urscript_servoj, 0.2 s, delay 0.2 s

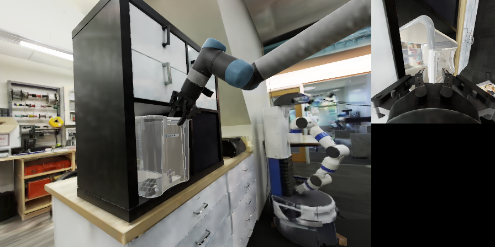R joints -188 -71 88 -147 -86 85, 763 43 328, 64 -2 -77, -77 3 -64, 48. Camera 398 527 281, 55 -83 4, -83 -55 -6
servoj([-3.2819, -1.2345, 1.5301, -2.5618, -1.5065, 1.4897])
rq_move(112)

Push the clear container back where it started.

servoj([-3.2854, -1.2909, 1.5474, -2.5254, -1.5042, 1.4874])
rq_move(1)
